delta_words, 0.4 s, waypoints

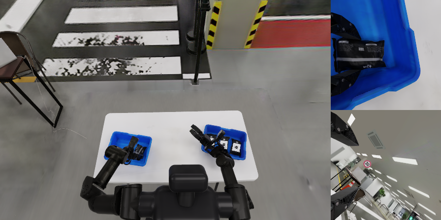R 132 1152 668, -73 -38 56, 19 68 71, 96. L -253 1433 595, 19 90 38, 90 -1 -43, 73. Camera 1451, -2 82 57, 100 3 0

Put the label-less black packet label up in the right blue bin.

R right 1 away 2 tipaway 0 L right 14 up 66 away 6 tipaway 1 cw 1 tipright 4 close 41
